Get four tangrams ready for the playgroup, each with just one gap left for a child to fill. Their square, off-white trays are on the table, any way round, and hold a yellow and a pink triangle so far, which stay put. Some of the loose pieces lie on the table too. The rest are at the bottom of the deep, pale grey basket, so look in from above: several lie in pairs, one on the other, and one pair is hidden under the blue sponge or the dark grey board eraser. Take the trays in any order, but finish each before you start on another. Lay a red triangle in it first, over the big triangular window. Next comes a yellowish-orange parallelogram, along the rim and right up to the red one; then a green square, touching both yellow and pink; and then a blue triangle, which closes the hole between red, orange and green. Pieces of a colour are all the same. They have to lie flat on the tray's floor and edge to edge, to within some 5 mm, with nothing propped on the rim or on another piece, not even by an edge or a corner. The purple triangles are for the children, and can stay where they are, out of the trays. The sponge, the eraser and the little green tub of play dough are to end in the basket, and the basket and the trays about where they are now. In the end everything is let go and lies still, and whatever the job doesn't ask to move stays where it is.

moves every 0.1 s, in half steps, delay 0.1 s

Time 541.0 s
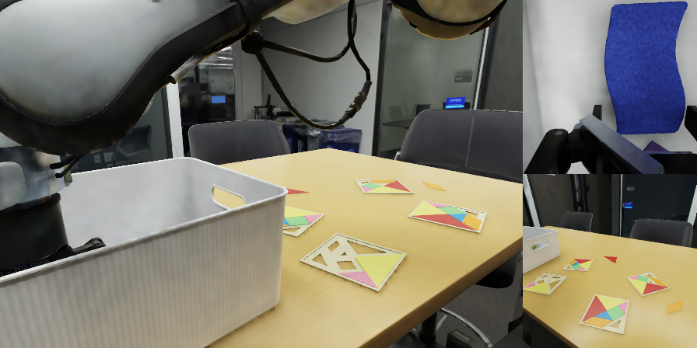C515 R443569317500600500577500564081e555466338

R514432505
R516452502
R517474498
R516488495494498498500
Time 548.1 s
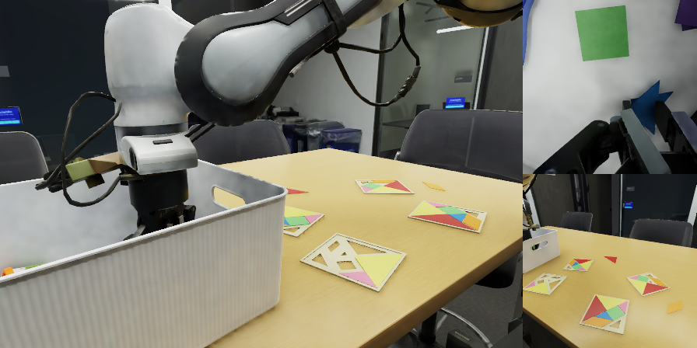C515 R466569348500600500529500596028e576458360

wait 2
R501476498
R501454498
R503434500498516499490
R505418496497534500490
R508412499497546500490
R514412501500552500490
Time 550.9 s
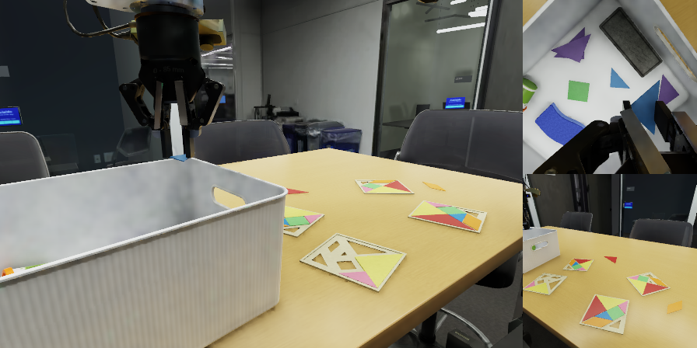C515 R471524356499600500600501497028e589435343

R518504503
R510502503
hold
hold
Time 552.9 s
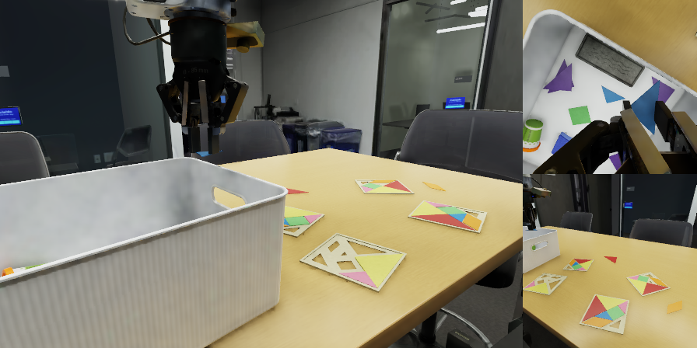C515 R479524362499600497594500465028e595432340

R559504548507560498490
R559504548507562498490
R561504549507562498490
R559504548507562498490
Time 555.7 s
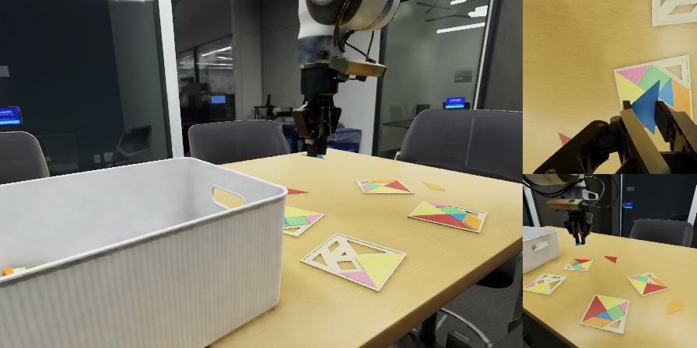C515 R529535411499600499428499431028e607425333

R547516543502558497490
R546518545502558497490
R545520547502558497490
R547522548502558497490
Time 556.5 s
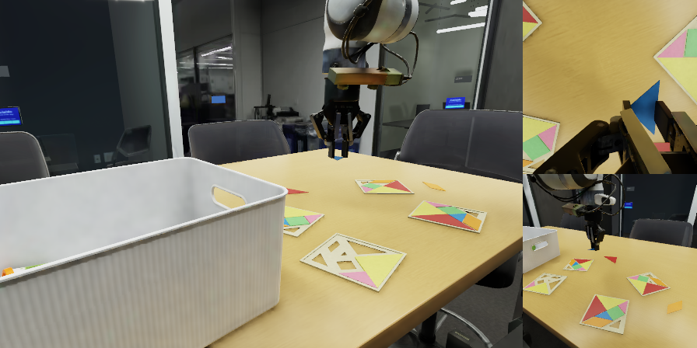C515 R544540425499600499401498486028e610426336

R542522554501558496490
R542520557501558496490
R541520559501556496490
R541520559501556496490
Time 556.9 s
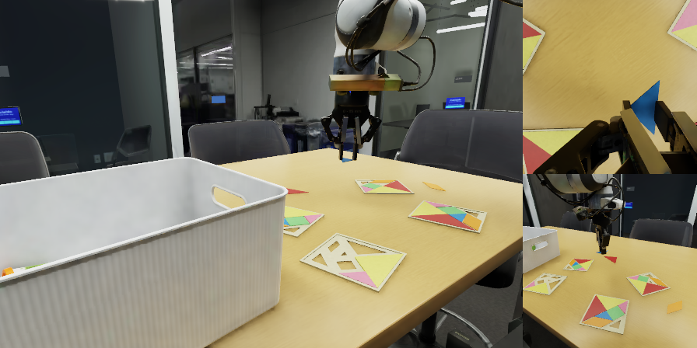C515 R551542431499600499401499514028e611427339

R541522559501558496490
R539522557501558496490
R539524557500558497490
R541524559498556496490
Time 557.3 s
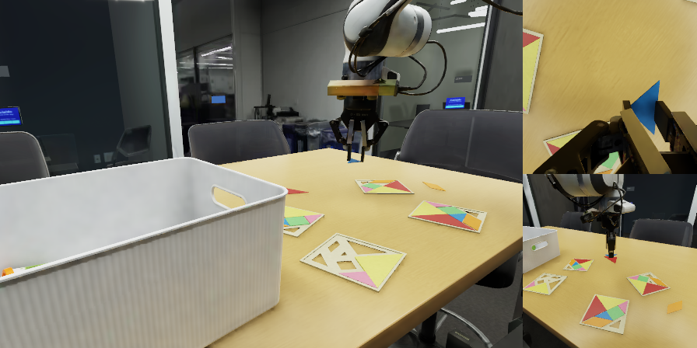C515 R558545437498600500409499542028e612429343

R541524559499558494490
R541526559499558494490
R541526559499558494490
R539526557499556494490
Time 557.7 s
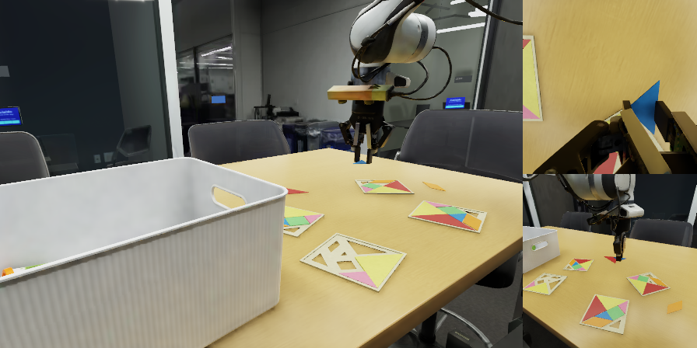C515 R564547443498600500423499563028e613430347

R541528559499556494490
R539528557499556494490
R538530559499558494490
R538530559499558494490
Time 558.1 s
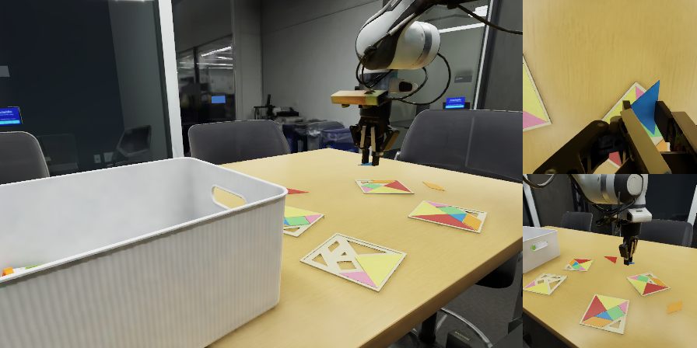C515 R571550450498600500443499582028e615433351

R536532558499558494490
R535532557499558494490e483532542
R533534555499556494490e483534542
R529536555498558496490
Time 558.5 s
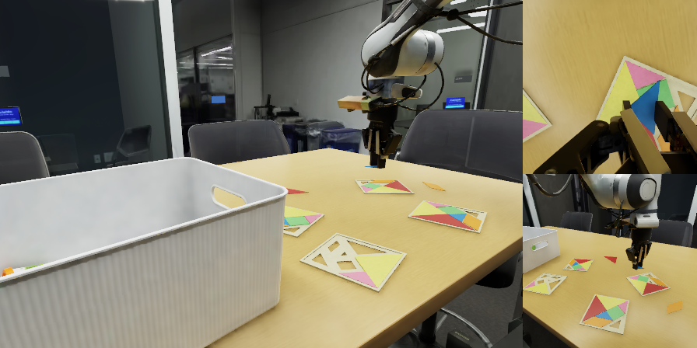C515 R579554458499600500473500596028e615436356

R526536552498558496490
R526538552498558499490
R514530541498542499490
R509534534498526499490
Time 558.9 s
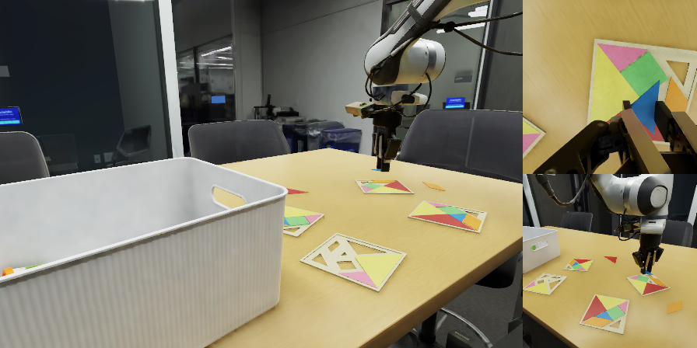C515 R585558464499600500500500600028e615439360

R505534529498514496490
R504534528498508496490
R500528523498504496490
R498528519
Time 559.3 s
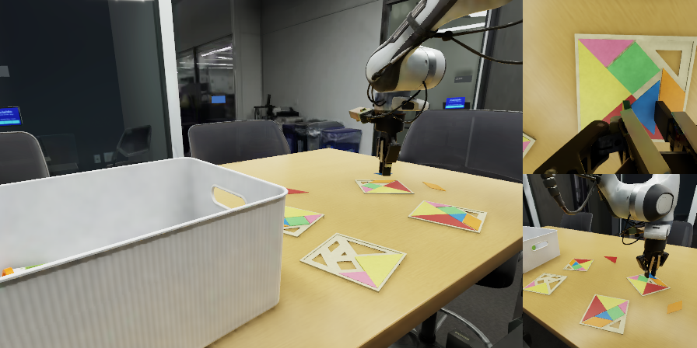C515 R587561467499600500507500600028e615442363

R495526514
R493528512
R494528511
R494528511
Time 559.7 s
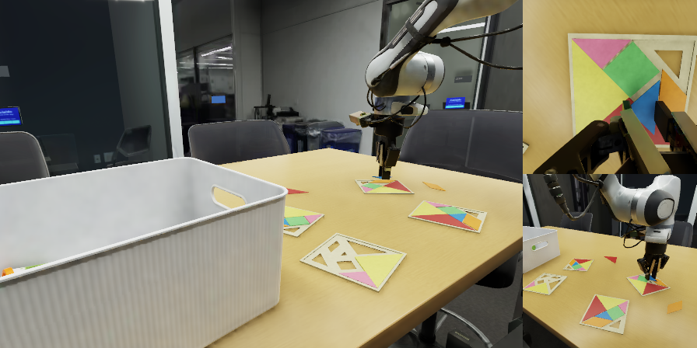C515 R588564468498600500507500600028e615444365

R496526512
R497520510
R497516510
R497510510
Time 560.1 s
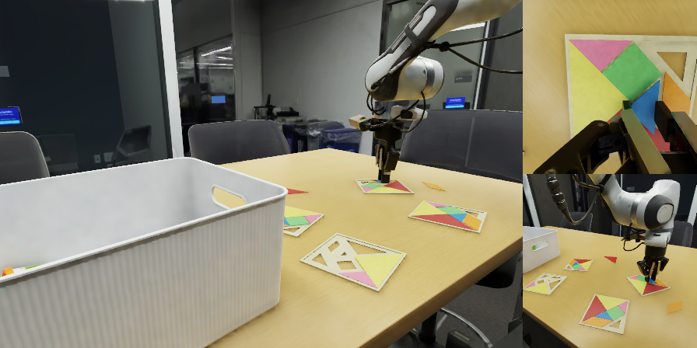C515 R587567468498600499507501600028e615445366

R496508509
R496508509
R496508509
R497508508
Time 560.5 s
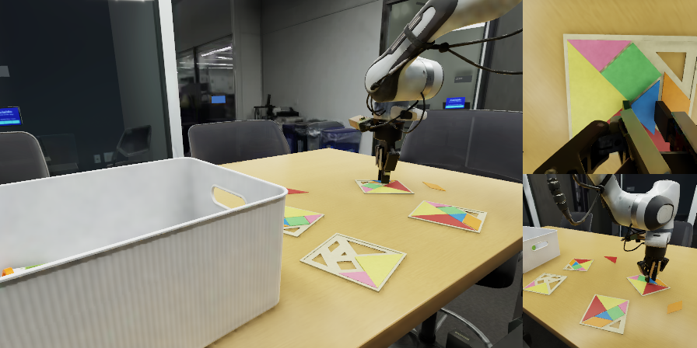C515 R587568468498600500507500600028e615445367

R498506506
R502504501
R506500499
R507498498
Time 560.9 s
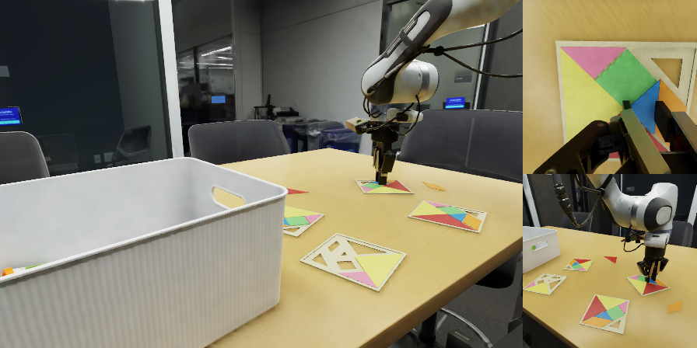C515 R586569469500600500508500600028e613446368

R505496496
R502498497
R501498496
hold
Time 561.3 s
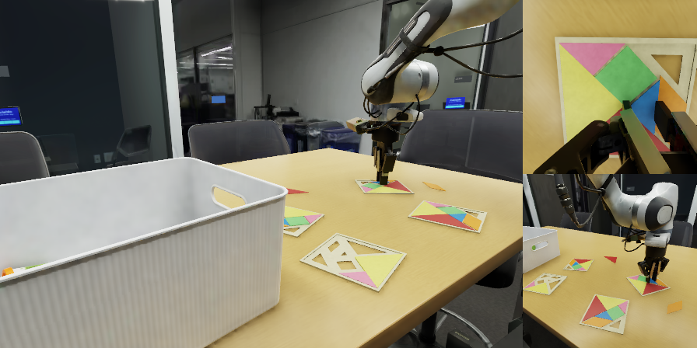C515 R587569469500600499508501600028e613447368

hold
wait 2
R500498497500500500514
R500498497500500500509
R500498497500500500509
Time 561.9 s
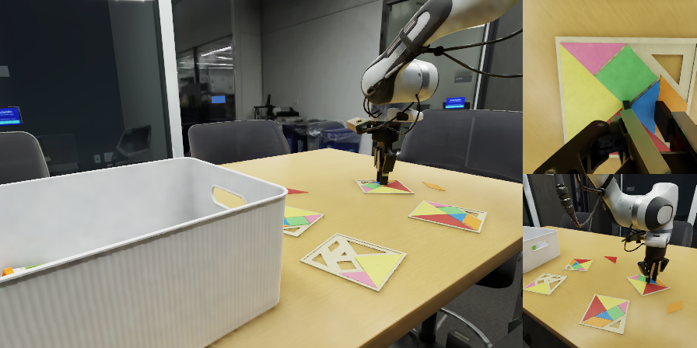C515 R587569469501600499508501600028e613447368

hold
R500498497500500500482
R500498497500500500482
R500498497500500500484
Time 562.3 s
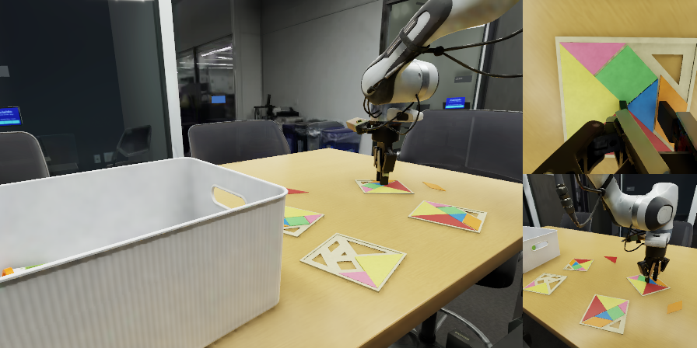C515 R587569469501600499508501600030e613447368

R500498497500500500494
R500484497500500500540
R500470497500500500540
R500442497502500501540
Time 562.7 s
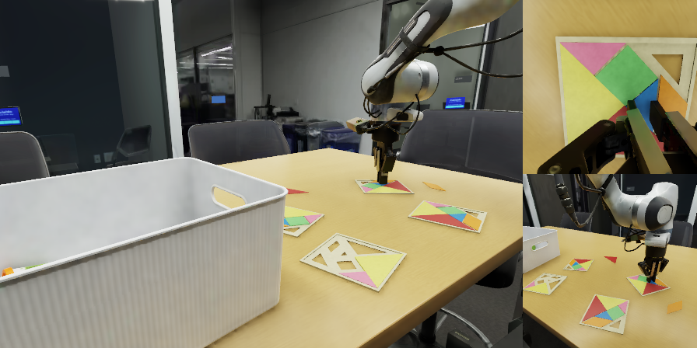C515 R587568469501600499508501600022e613446367

R498418499502500501540
R498430499500500503540
R498454499500502503540
R498480499499502502533
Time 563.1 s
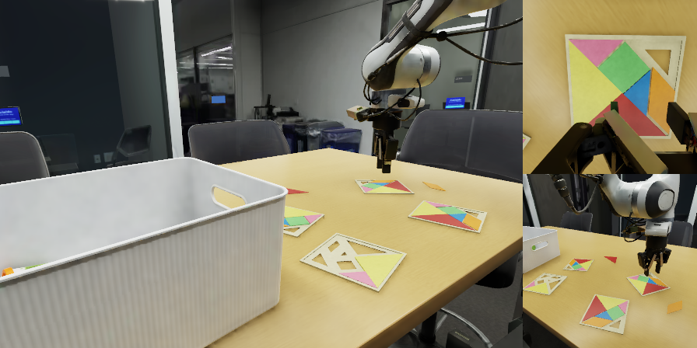C515 R587559469502600500508500600055e614443364

R498498499498502503525
R497506500498500503517
R496504502499500504508
R496504502
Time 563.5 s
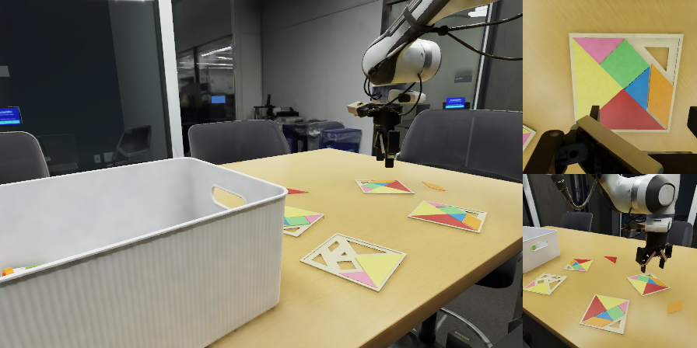C515 R587557469502600500508500600085e614442363

R496504502
R496504502
R496504502
R498504503
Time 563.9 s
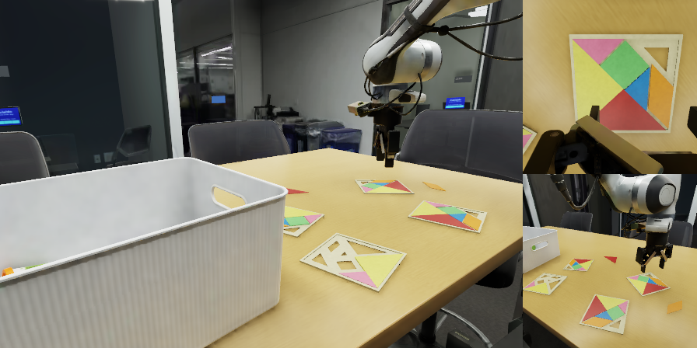C515 R587557469501600499509501600085e614442363

R498504503
R499502504
R499500504
R499500504
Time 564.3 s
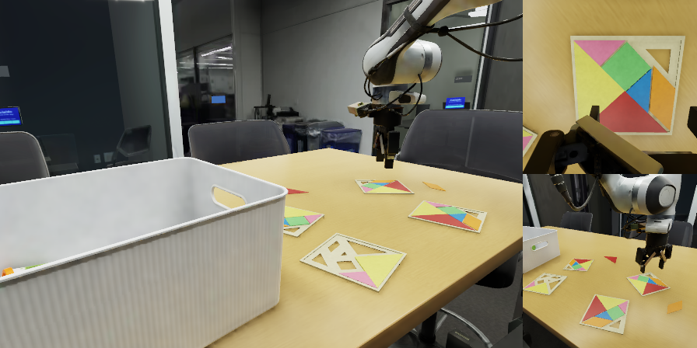C515 R587558468500600499509501600085e614442363

R499500504
R499500504
R499500504
hold
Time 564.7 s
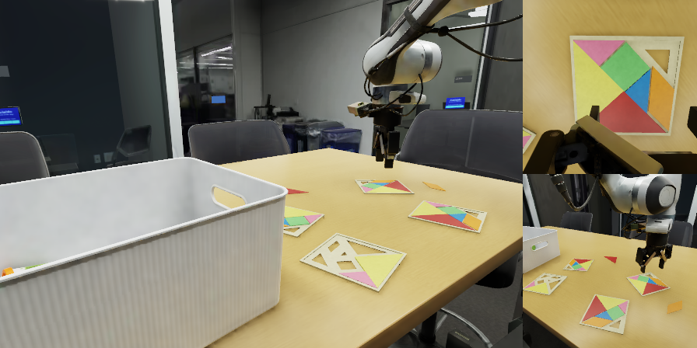C515 R587558469500600499508501600085e614442363

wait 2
R474500498500496500500
R446500495500490500500
R419502491500488500500
R406504489500488497500
